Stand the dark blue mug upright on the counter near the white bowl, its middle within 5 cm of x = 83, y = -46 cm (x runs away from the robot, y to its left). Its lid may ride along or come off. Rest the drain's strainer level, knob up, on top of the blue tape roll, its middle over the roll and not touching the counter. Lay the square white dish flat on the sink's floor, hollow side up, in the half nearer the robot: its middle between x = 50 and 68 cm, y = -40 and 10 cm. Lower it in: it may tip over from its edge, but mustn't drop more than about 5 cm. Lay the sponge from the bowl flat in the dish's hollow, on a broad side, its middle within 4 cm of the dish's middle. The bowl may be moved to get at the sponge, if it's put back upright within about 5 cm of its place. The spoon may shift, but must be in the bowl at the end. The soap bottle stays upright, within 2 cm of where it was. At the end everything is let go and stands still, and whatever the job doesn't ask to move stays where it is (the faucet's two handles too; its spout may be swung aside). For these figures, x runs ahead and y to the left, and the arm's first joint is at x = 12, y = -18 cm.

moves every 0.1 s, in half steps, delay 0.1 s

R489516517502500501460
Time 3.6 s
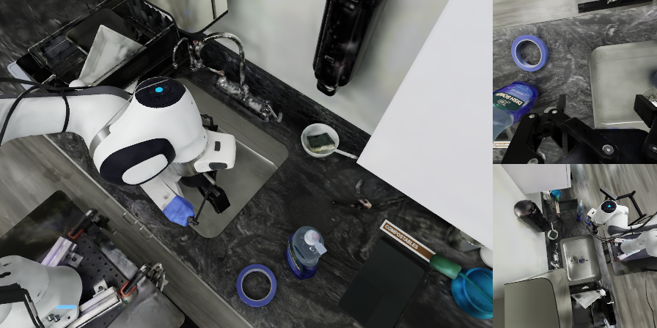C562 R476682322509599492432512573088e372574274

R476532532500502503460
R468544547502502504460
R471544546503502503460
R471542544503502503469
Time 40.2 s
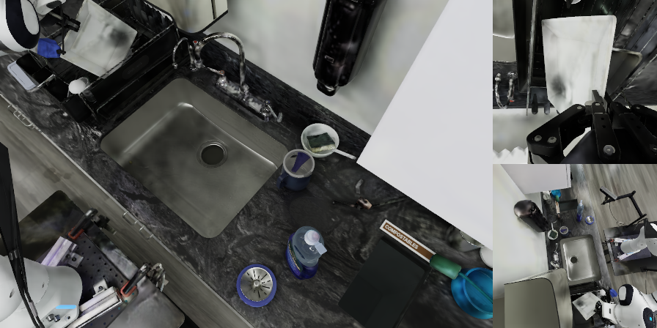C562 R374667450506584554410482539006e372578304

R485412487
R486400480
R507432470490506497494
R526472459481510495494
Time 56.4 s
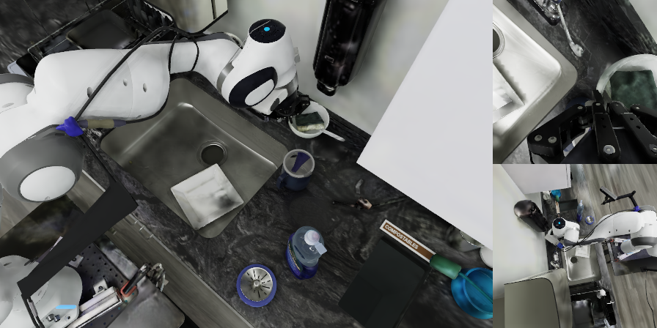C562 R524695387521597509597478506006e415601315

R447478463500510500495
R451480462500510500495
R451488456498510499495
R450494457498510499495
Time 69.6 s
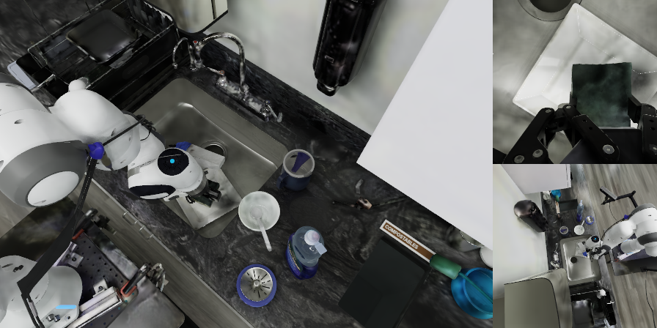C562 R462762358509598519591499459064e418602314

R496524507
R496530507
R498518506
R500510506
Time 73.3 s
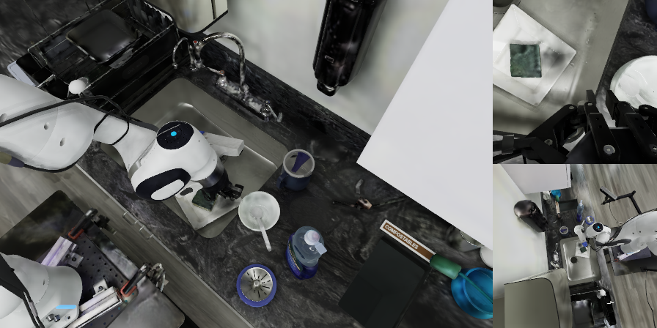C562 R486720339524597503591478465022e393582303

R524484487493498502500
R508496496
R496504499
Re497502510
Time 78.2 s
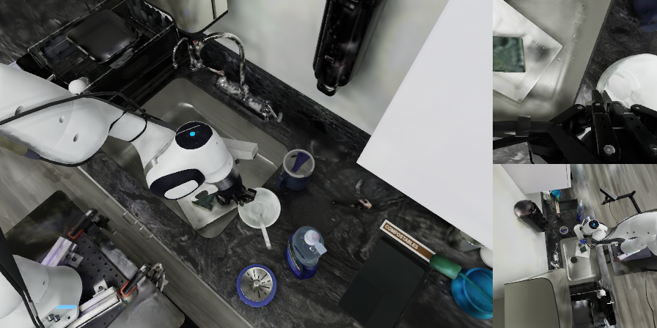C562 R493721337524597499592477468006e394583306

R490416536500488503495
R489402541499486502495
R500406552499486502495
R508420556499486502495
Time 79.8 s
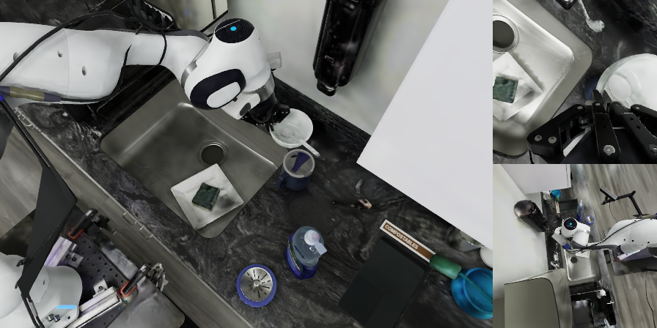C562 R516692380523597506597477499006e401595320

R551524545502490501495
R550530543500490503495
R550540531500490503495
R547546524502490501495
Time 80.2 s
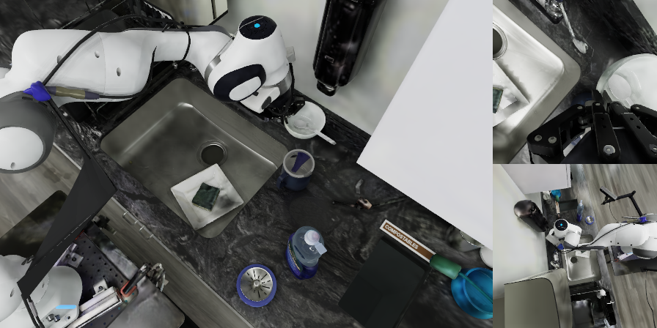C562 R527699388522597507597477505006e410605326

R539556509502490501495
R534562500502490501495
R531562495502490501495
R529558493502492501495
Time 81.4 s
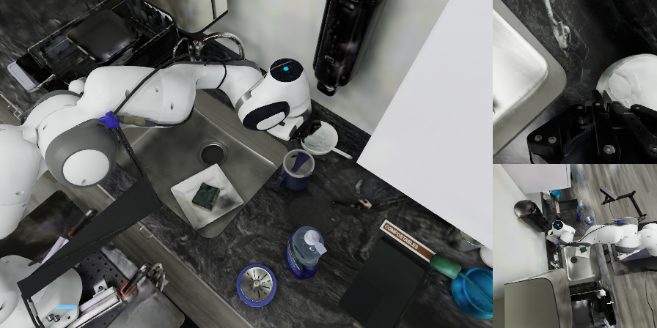C562 R538723387521597510596477516006e423623329

R503518500
R502516501
R502516501
R502518501
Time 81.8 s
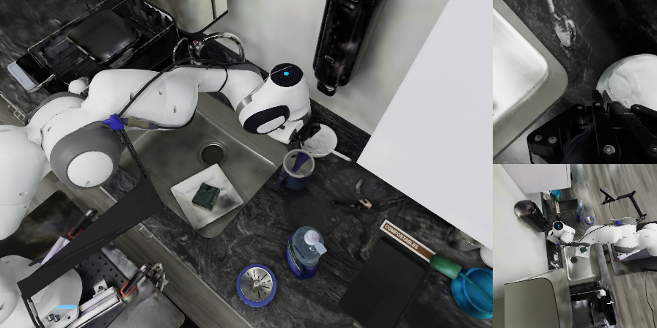C562 R538727387521597510596477517006e424625329

R502510501
hold
hold
hold
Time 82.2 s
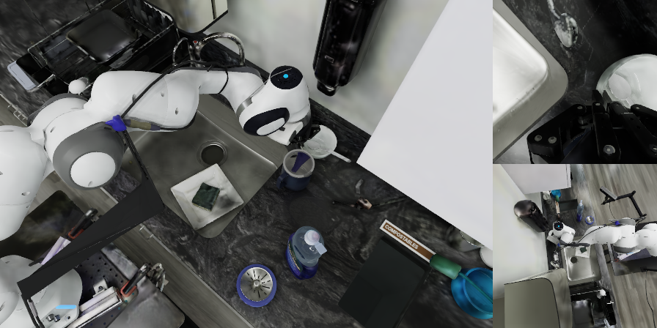C562 R539728387521597510596477517006e424626329

hold
hold
hold
hold
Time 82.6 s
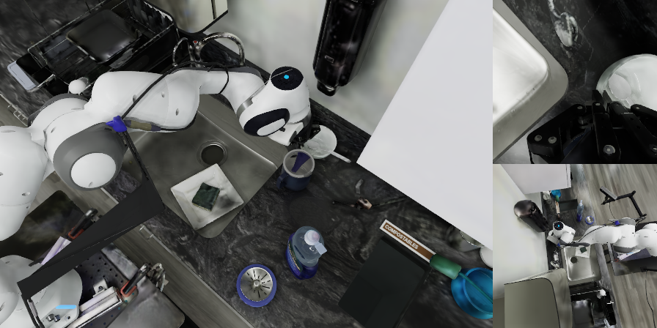C562 R539728387521597511596477517006e424626329

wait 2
R500500500500500500516
R500500500500500500516
R500500500500500500515
R500502500500500500505
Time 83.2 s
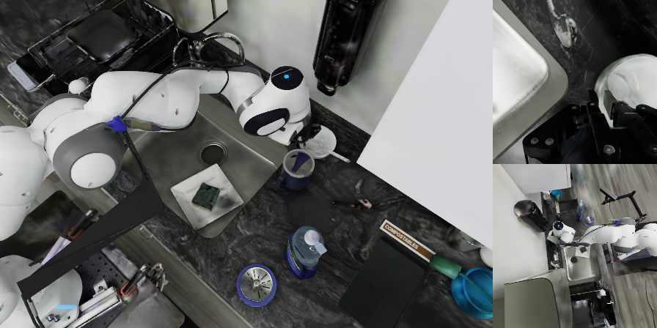C562 R539728387521597511596477517022e424625329

R495480496
R491456495
R470428485
R454418480
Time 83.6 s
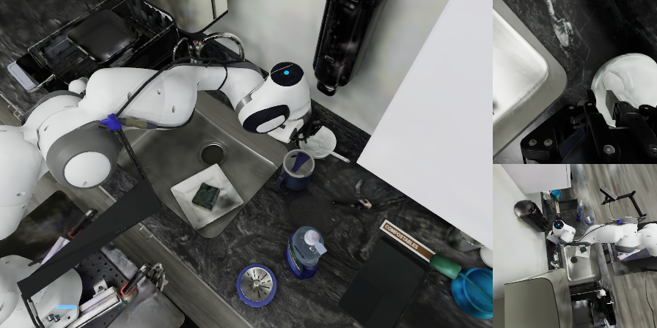C562 R537719386521597512596477517022e421619327

R438422474499500502540
R435426474499500502540
R434430470497500500538
R434430470498500499528
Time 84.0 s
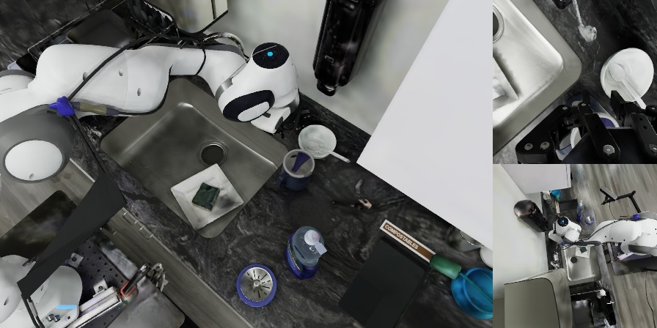C562 R524703381520597511596478517044e411602322

R441442474498502499518
R453452478498502499510
R478478489
R493496496
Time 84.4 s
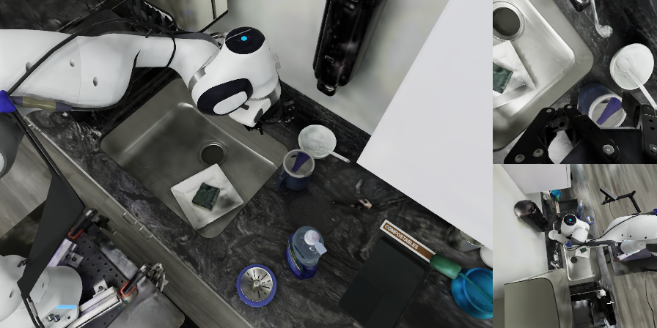C562 R514692378520597511596478517062e403592317

R504506495
R504504498
hold
hold
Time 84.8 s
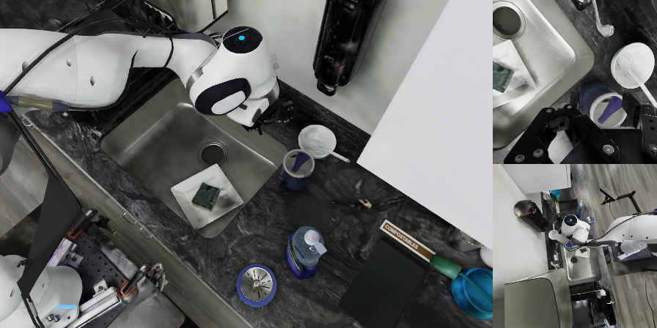C562 R515693378520597511596478517062e402592316

hold
hold
hold
hold
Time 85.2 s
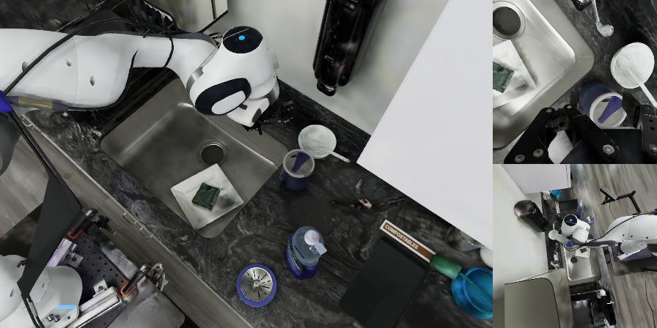C562 R515693378520597511596478517062e402592316

hold
hold
hold
hold
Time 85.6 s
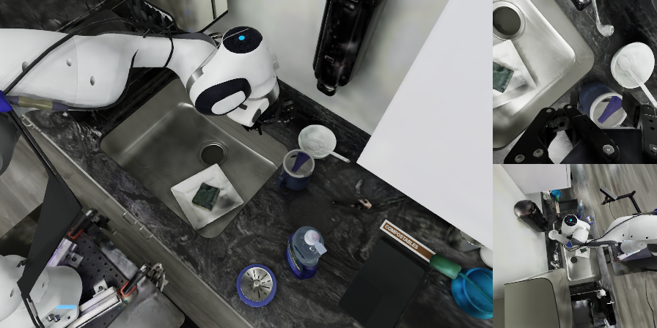C562 R515693378520597511596478517062e402592316

hold
hold
hold
hold
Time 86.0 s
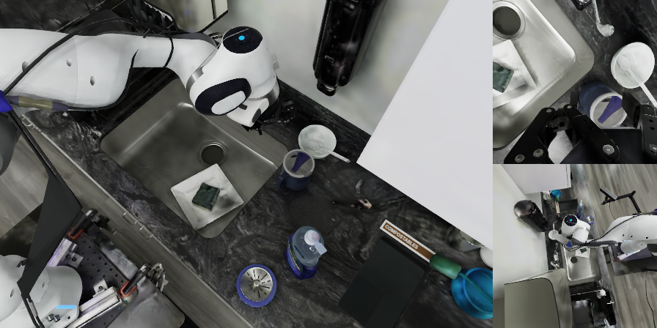C562 R515693378520597511596478517062e402592316

done
